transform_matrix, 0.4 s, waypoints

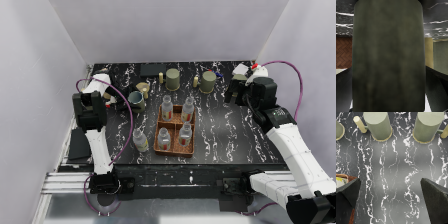R 343 -249 257, 89 3 -46, -2 -100 -9, 90. L 428 217 73, -2 -61 -79, 100 0 -2, 90. Camera -98 44 853, 50 1 -86, 1 -100 -1
right matrix: 0.464 -0.016 0.885 0.343 -0.085 -0.996 0.027 -0.249 0.882 -0.088 -0.464 0.257; gripper: 0.090
left matrix: -0.017 1.000 -0.017 0.428 0.795 0.003 -0.607 0.217 -0.606 -0.024 -0.795 0.073; gripper: 0.090

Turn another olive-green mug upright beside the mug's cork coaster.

right matrix: 0.485 0.080 0.871 0.404 -0.025 -0.994 0.105 -0.181 0.874 -0.073 -0.480 0.234
left matrix: 0.090 0.996 -0.027 0.418 0.845 -0.090 -0.528 0.216 -0.528 0.025 -0.849 0.149; gripper: 0.091
